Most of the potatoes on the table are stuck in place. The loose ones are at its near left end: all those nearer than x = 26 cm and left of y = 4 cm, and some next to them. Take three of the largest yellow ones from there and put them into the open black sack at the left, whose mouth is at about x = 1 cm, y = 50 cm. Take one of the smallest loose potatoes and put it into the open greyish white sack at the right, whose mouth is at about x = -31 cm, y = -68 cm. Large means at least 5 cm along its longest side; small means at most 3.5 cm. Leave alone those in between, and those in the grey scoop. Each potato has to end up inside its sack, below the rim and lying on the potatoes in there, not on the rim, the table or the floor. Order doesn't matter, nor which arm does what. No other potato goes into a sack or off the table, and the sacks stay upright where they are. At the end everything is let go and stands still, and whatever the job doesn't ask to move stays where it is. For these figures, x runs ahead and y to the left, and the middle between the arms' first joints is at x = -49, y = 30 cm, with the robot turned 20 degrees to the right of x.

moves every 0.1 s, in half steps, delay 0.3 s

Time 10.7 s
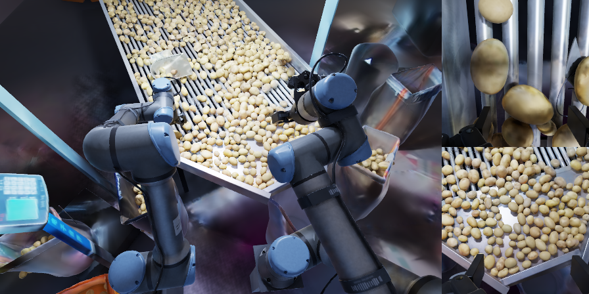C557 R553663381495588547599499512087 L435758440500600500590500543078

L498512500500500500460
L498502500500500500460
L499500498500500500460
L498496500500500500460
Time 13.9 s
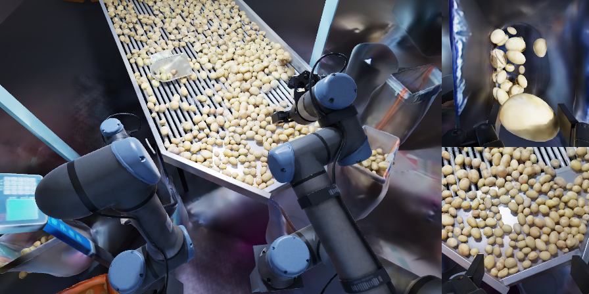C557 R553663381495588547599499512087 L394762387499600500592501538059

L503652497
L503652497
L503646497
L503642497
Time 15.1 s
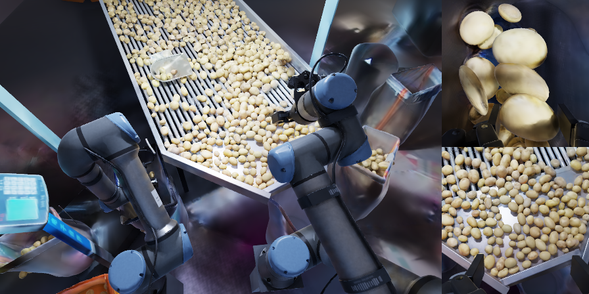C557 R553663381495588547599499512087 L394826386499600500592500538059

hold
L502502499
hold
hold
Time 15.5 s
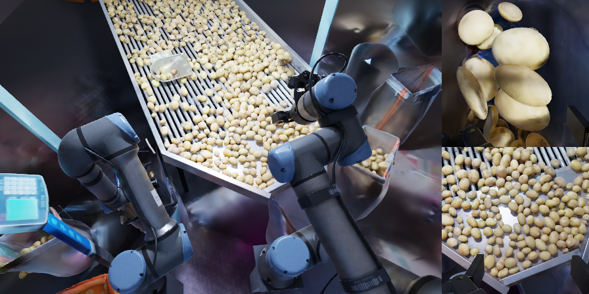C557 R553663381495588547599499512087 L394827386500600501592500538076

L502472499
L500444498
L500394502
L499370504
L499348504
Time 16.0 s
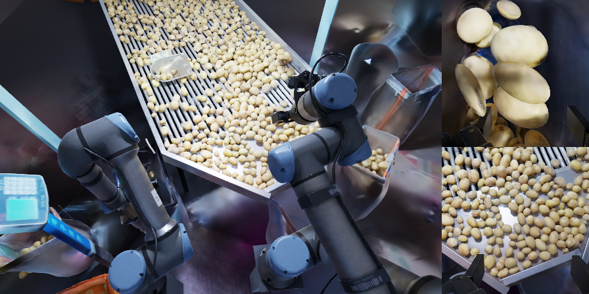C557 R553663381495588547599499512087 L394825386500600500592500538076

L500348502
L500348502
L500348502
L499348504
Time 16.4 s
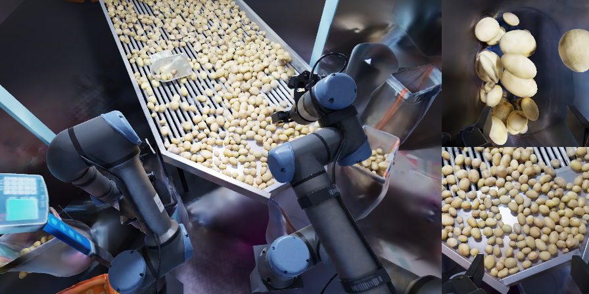C557 R553663381495588547599499512087 L394802386500600500592500538076

L499348506
L509350515
L519352523
L542366547
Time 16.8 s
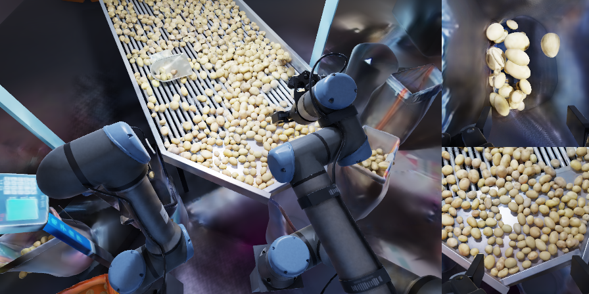C557 R553663381495588547599499512087 L394775386501600500592500538076

L558380566500498502500
L581416588500494500495
L589440598500492500495
L599478607500492500492
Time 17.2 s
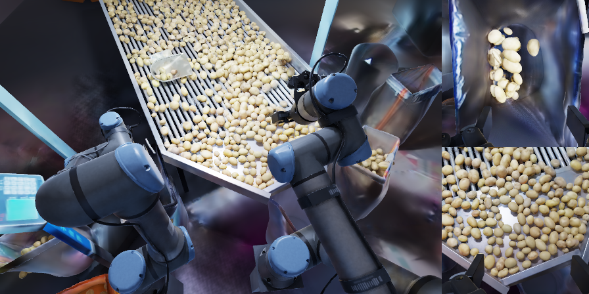C557 R553663381495588547599499512087 L399750391500600500592500538076

L601494607500492500500
L603508608500492500494
L601510607500494500500
L603512610500494500494
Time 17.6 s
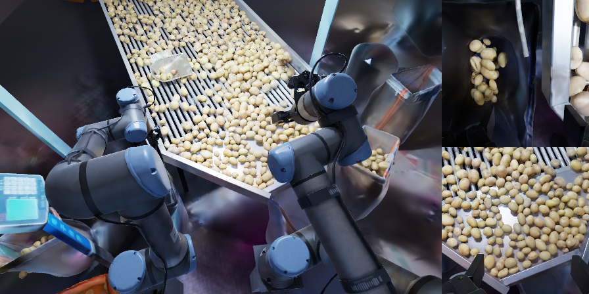C557 R553663381495588547599499512087 L415740409500600500590500543070

L603512610500494500500
L601512607500492500495
L600512605500494500500
L577510581
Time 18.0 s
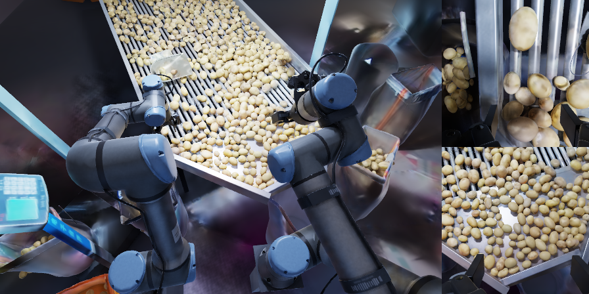C557 R553663381495588547599499512087 L433742429500600500588500547064

L558508559500496500500
L528504528
L516500512
hold
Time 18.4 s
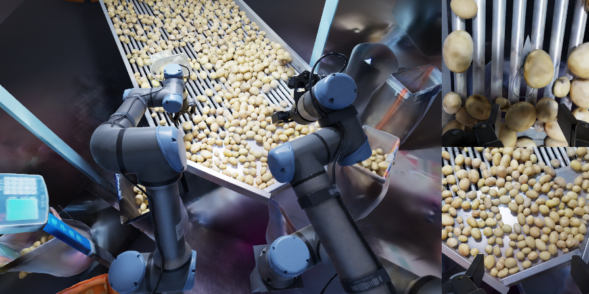C557 R553663381495588547599499512087 L449744446500600500587500550060

hold
L497516514
L490534524
L486558534
L484566533
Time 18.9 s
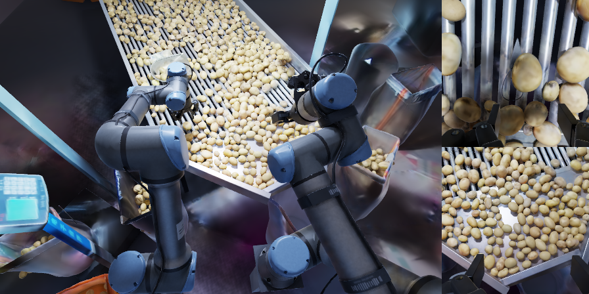C557 R553663381495588547599499512087 L452745448500600499586500551060

L490564522
L495554511
L498542501
L498540500
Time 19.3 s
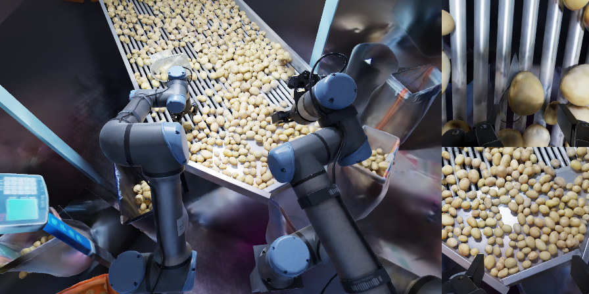C557 R553663381495588547599499512087 L450755453500600499586500551060

L498522500500500500460
L498510500500500500460
L498500500500500500460
L498500500500500500460
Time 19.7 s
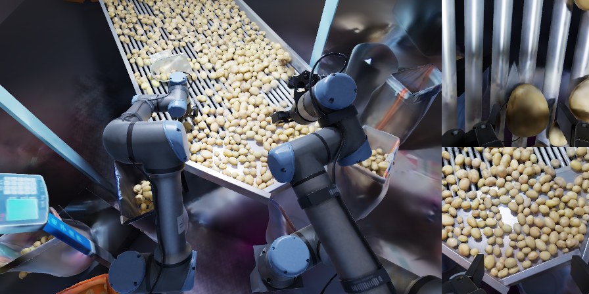C557 R553663381495588547599499512087 L449762454500600499586500551059

L498500500500500500460
L498500500500500500460
L498472500
L498444500
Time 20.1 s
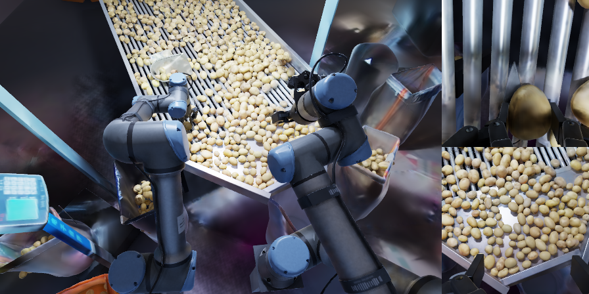C557 R553663381495588547599499512087 L449763454500600499586500551043

L492398490
L486374482
L464382444502504500490
L447408415
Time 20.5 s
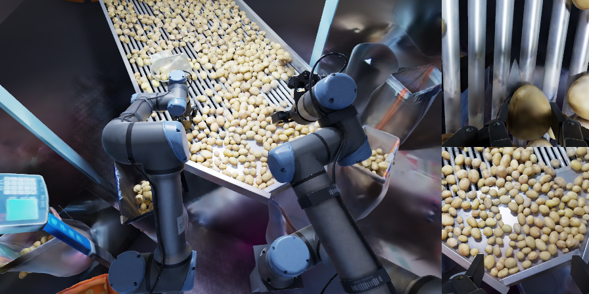C557 R553663381495588547599499512087 L449758453500600499586500551043

L429452386502506500490
L426474381502506500490
L425494377502508500490
L425494377500506500490
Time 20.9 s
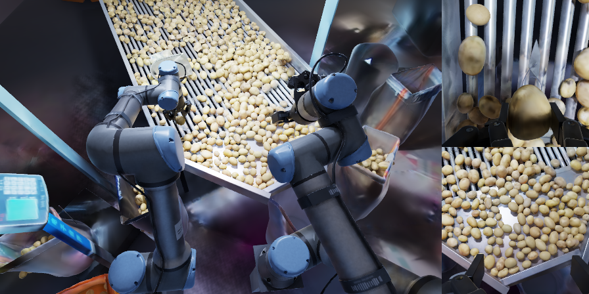C557 R553663381495588547599499512087 L443739442500600499587500549043

L425496377500506500490
L424496374
L426496375502506500490
L423498376502506500490
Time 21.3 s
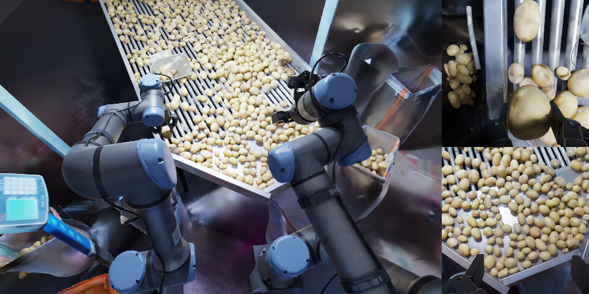C557 R553663381495588547599499512087 L429738420500600499589500545043

R481516510499492498500 L427514379502508500490
R460532521497482495500 L427528379500506500490
R427558538494468492492 L436558392500506500490
R410572548490460489492 L440578401500506500490
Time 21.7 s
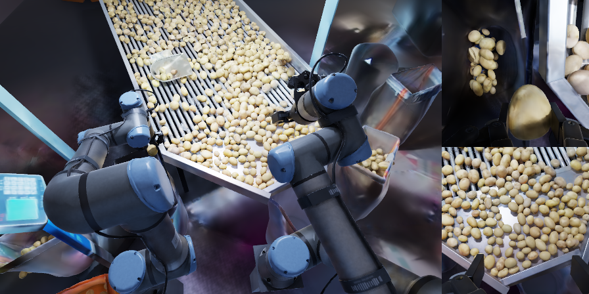C557 R553664381495588547599499512087 L416738397500600500591500542043

R396582555489454487488 L456608427
R394584556491454487495 L464622444
R394584554491454487490 L482638471
R394584554491454487494 L490644481
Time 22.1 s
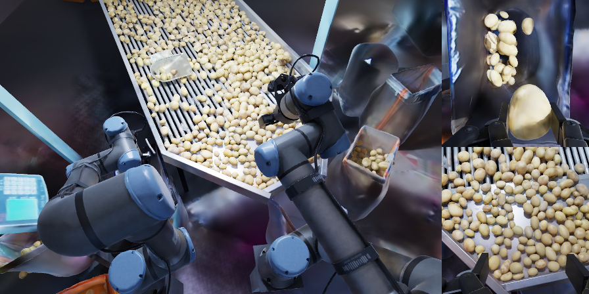C557 R540674388491590542595495532079 L404749377500600499592500538043

R396584555489454487490 L497646495
R394582556491454487495 L499646498
R394582554491454487490 L500646500
R394580554491454487495 L500646498
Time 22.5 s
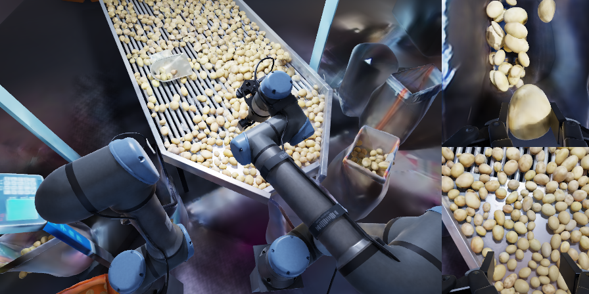C557 R521689398487594533581491558068 L401774371500600500592500538043

R396580555491454487490 L500642498
R395582557491454487495 L500636500
R394582556491452487490 L500608502
R394582556491454487494 L500584500
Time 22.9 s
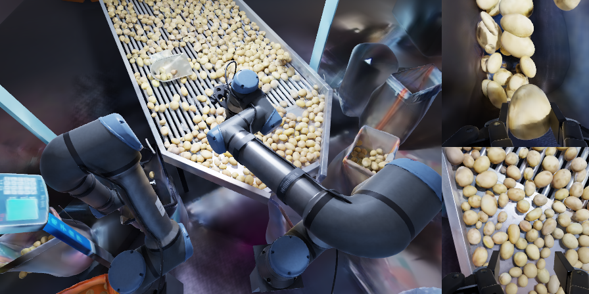C557 R502704408487596523560489580058 L400801371500600499592500538043

R394582554491454487490 L500558502
R396584553491454487495 L500552500
R396584555491454487490 L500530502502500500514
R396584555491454487494 L500512500502500500512
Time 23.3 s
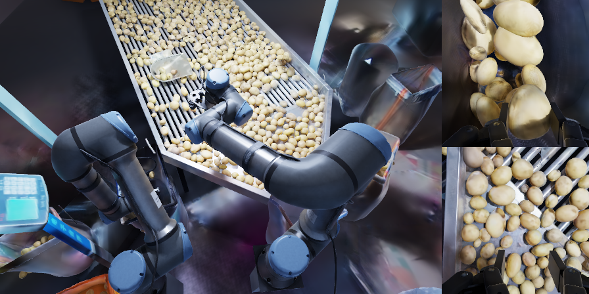C557 R483719418489598514533490594047 L401820371500600499592500538043

R396580553491454487490 L498498501502500500512
R401578552491456487495 L498498500500500500507
R422562541492466490493
R443548529494476492500
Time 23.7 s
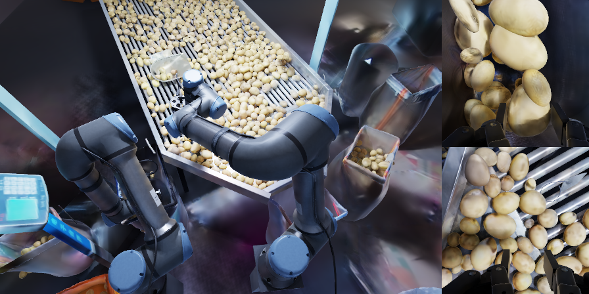C557 R464734428495600506504495600037 L401825371500600500592500538051

R472522512497488497500
R488510505498494500500
hold
hold
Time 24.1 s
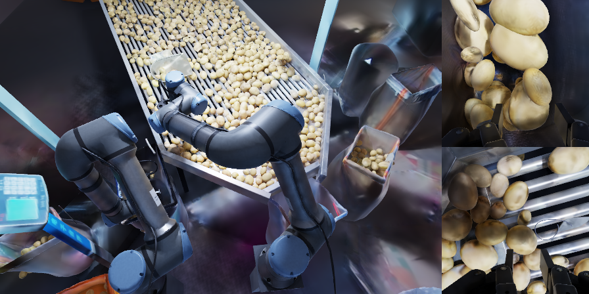C557 R451744435500600500483500599030 L401825371500600500592500538055

hold
hold
R486520499500506500500 L500472500
R472540495500512500500 L500442500
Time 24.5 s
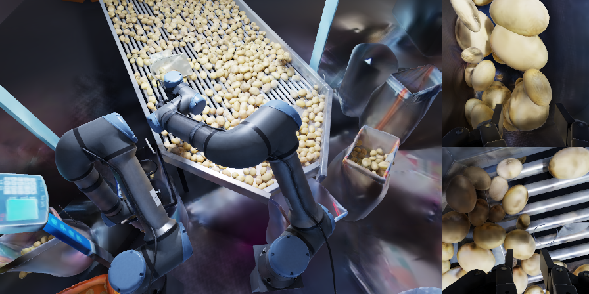C557 R450745435500600500482500598030 L400825371500600500592500538055

R465560493500514500500 L500394500
R468564494500512500500 L500370500
R483560496500506500500 L500350500
R493552496 L502352500
R500540498 L502350500
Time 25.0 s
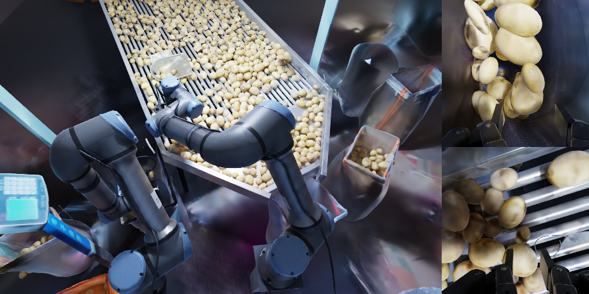C557 R446752435500600500488500599030 L400812371500600500592500538055

R500534498 L502350500
R500530498 L500352500
R500530498 L500356500
R499520498 L500388500
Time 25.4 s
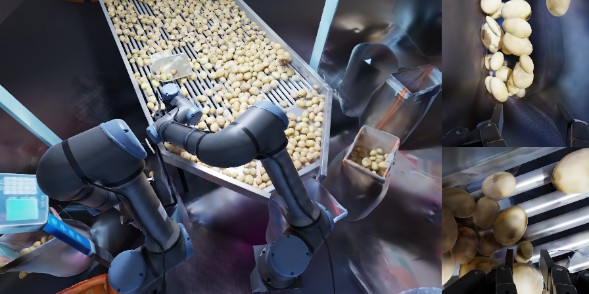C557 R444761435500600500490500600030 L400785371500600500592500538055

R499508498 L500416500
R499502498500500498470 L500462500
R500502498500500498470 L500482500
R500502500500500500472
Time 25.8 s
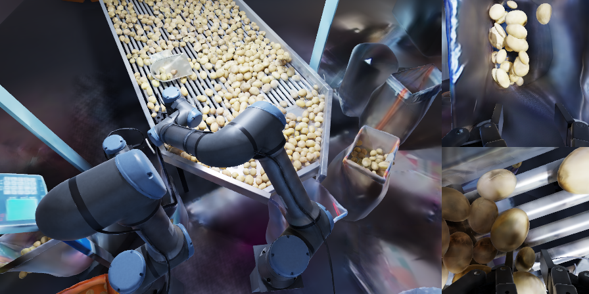C557 R444765434500600500490500600030 L400761371500600500592500538055

R500502500500500500480
R500502500500500500480
R500502500500500498480
R500502498
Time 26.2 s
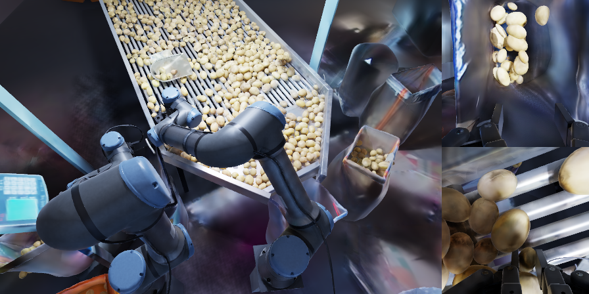C557 R444765434500600500490500600019 L400758371500600500592500538055

R500472498
R500444498
R508394500
R518368500
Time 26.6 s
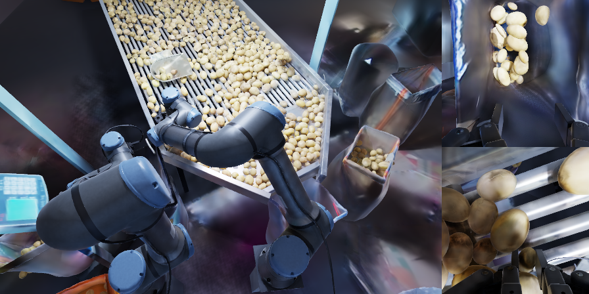C557 R444765434501600500490500600019 L400758371500600500592500538055

R562374499501506502490
R599400498501510502490
R633446496500514502490
R642474494500514500490
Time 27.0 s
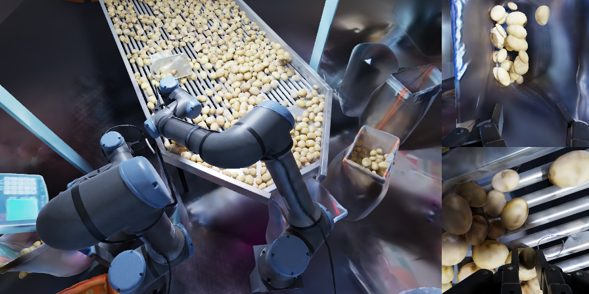C557 R447748434501600500491500600019 L400758371500600500592500538055

R648494493500514500490
R650494494502514500490
R649494495502514500490
R650496494502514500490
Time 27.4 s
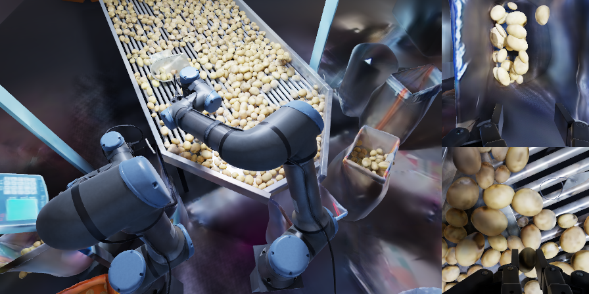C557 R470738433501600499499501600019 L400758371500600500592500538055

R648494493500512500490
R650496494500512500490
R648494493500514500490
R650496494501514502490
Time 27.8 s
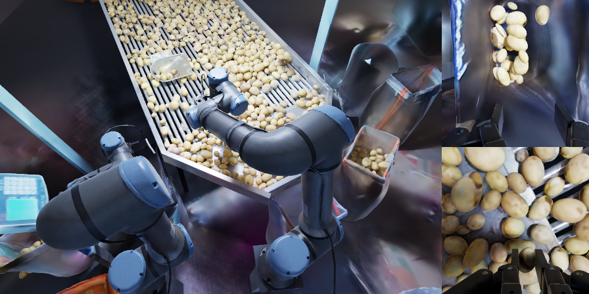C557 R497738431501600500507500600019 L400758371500600500592500538055

R650496494501514502490
R650496494502512500490
R648496493500514500490
R650496494502514500490
